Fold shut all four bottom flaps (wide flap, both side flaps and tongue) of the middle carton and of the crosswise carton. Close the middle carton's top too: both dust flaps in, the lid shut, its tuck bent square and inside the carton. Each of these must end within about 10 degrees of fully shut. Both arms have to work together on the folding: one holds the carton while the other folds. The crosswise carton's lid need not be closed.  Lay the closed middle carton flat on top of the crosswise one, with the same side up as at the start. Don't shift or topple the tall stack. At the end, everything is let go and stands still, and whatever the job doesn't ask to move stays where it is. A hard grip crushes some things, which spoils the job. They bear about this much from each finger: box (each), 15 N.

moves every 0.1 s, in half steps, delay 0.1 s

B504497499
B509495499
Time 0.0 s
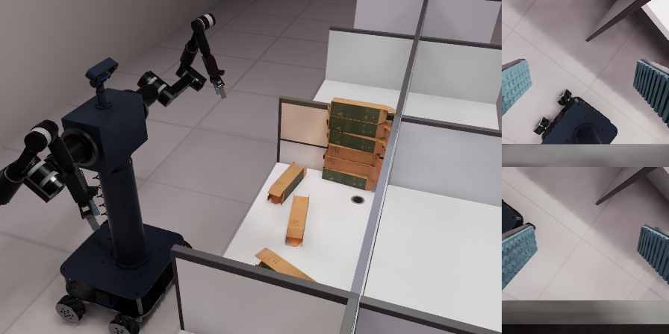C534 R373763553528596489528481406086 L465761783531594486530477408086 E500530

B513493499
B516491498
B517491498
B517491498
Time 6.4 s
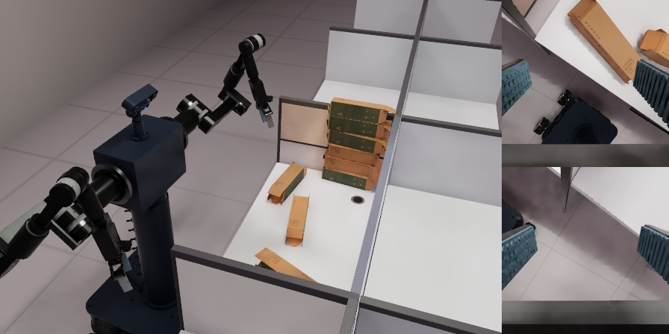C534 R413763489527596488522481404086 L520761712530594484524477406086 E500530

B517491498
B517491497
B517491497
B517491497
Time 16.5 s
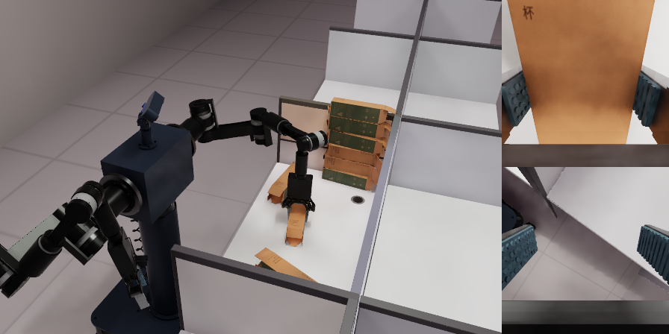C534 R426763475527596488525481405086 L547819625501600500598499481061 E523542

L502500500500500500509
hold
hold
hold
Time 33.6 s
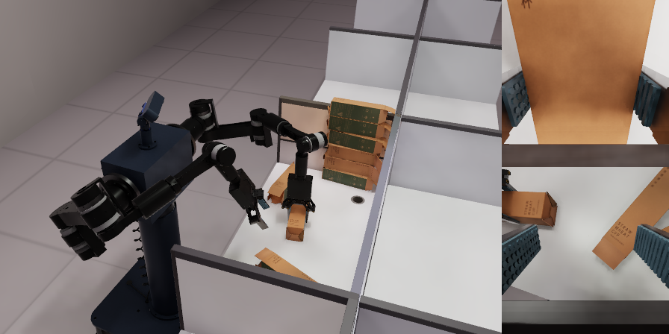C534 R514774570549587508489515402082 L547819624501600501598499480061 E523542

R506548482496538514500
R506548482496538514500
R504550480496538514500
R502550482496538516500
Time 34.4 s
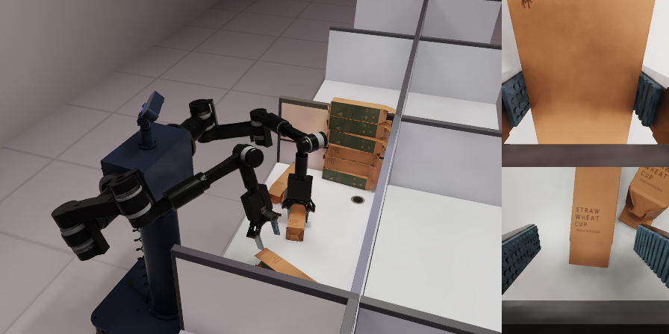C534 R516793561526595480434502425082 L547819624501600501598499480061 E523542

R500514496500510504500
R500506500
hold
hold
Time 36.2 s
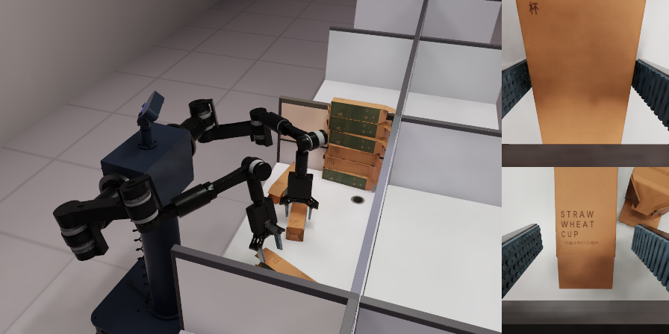C534 R518807557522595478429500430078 L547816624501600501598499480083 E523542

R512554486 L494428502
R512554486 L486424504
R508542490 L476420508
R504528494 L466418510
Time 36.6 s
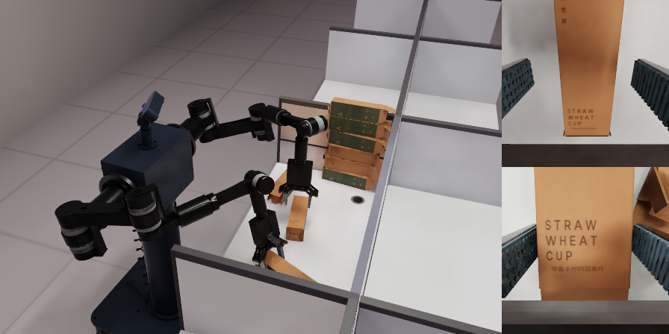C534 R520817554522595478429500430077 L545801625501600501598499480083 E523542

R504512498 L472436508
R502504500 L482456506
R500502500500500500495 L492478504
R500502500500500500495 L498494500
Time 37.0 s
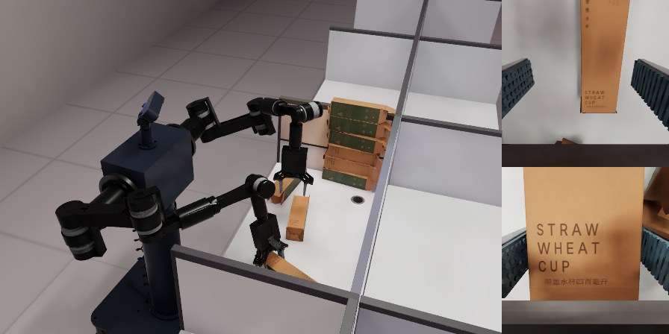C534 R521820554522595478429500430077 L540789627501600501598499480083 E523542

R500500498500500500495
R500500498500500500495
R500500500500500500495
R500500500500500500495
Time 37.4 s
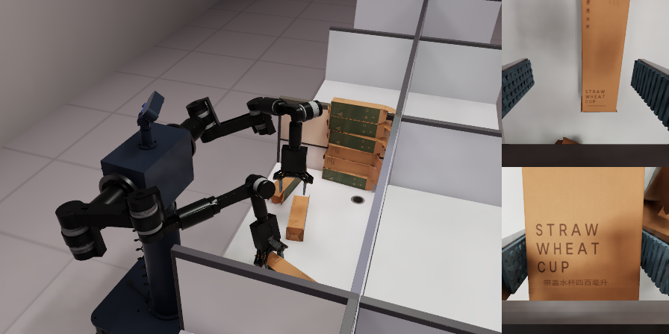C534 R521820554522595478429500430069 L540788627501600501598499480083 E523542

R500500500500500500495
R500500500500500500495
R500500500500500500495
R500500500500500500495
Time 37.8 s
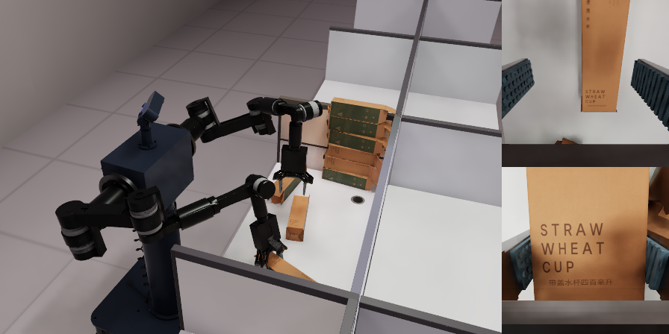C534 R521820554522595478429500430063 L540788627501600501598499480083 E523542

R500500500500500500495
R500500500500500500495
R500502500500500500509
hold
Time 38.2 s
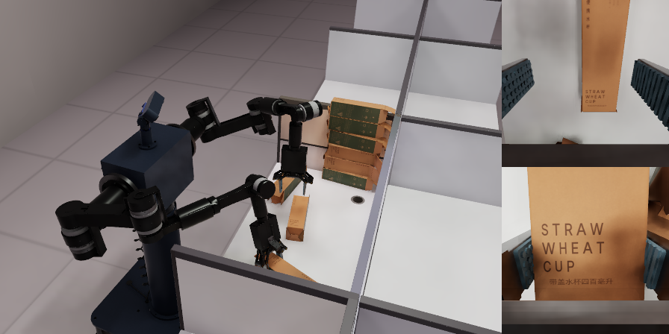C534 R521820554522595478429500430061 L540788627501600501598499480083 E523542

hold
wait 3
R500482500 L498498500496500502500
R500462500 L496496498492500502500
R502434500 L492490494484500504500
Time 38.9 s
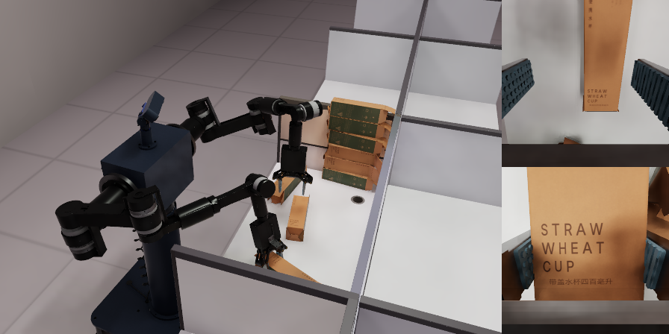C534 R521818554522595478429500430061 L539788627500600500598500480083 E523542

R500416500 L486484490476502506500
R498418500500494498500 L486480490474502506500
R496426500500488498500 L486478488472502508500
R492442496500476496500 L484478488470502508500
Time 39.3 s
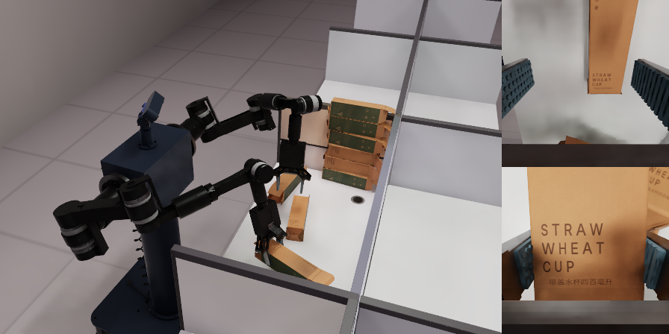C534 R521802554523595479431501428061 L536785625496599484598501479083 E523542

R488456494502464496500 L484478488470500506500
R486464490502460494500 L484478490472500506500
R484466490502460494500 L484478490472502508500
R484468490502460494500 L484478490470502508500
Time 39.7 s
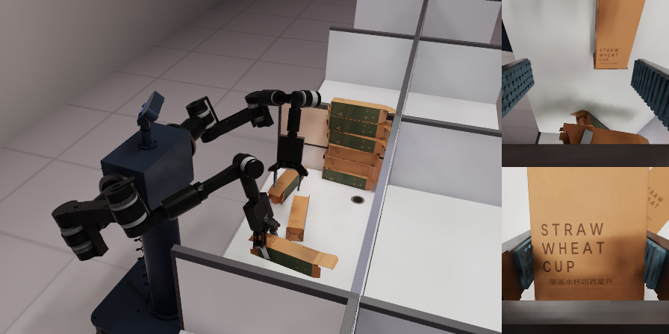C534 R517793553530594487453502412061 L533780622490593463597501477083 E523542

R484470492502460494500 L484478488470502508500
R484474492502458494500 L486478488472502508500
R484478492502460494500 L484476490472500506500
R484482492502460494500 L484476490472500506500
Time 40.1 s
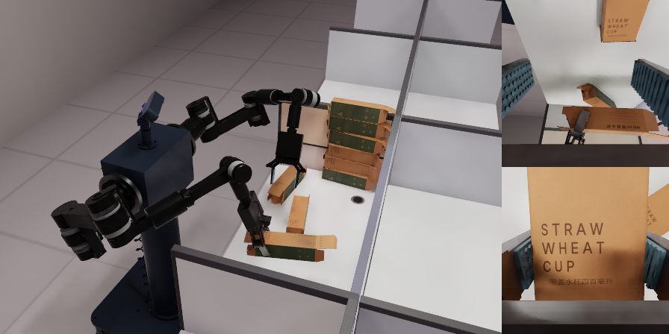C534 R514788552536593498484504401061 L529775619485582445597501475083 E523542

R484486492502460494500 L484478490470502508500
R484490492504460494500 L484478490470502508500
R482492494504460494500 L486478490472500508500
R482492492502460494500 L484476490472500508500
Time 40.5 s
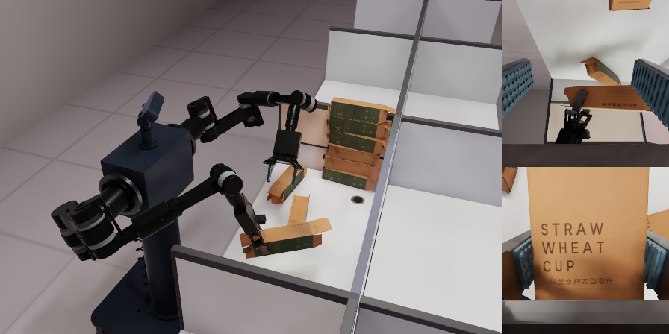C534 R510785551539591512516506401061 L526771617480568430596501473083 E523542

R482494492502460494500 L484476490472502508500
R484494494502460496500 L486476490472502508500
R484492494502460496500 L484476490470500508500
R482492494504460496500 L484478490470500508500
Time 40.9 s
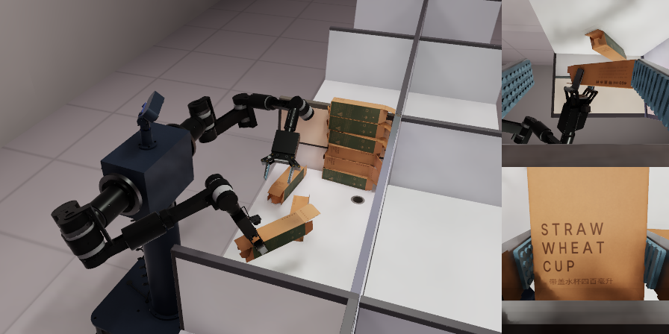C534 R507783550537590525547505412061 L522766614475551418596500471083 E523542

R482494494504460494500 L486478490472500508500
R482494494502460494500 L486480488474500508500
R482494494502460496500 L486482488476500508500
R482494494502460496500 L488486484482500506500
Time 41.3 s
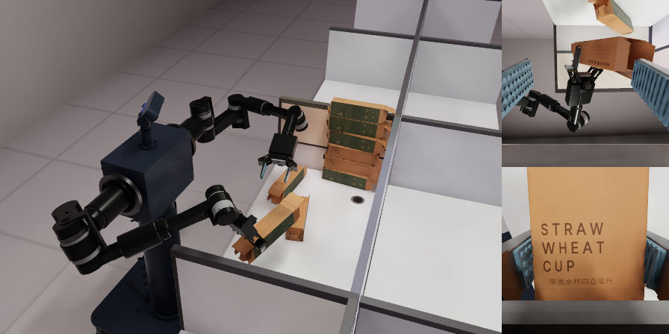C534 R503782549531588537573503431061 L519762612472532410595499470083 E523542

R482494494502460496500 L488490480486500504500
R480492494502460496500 L488498476492500502500
R480492496502460496500 L490502474496500502500
R486494498502468496500 L492504472
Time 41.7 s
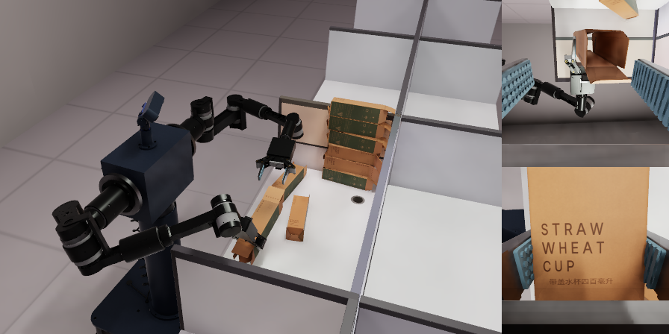C534 R499780547522586546590500457061 L517761608471524407595499470083 E523542

R490498498502478498500 L492506472
R496500498502490500500 L494502480
L496500488
L498500494
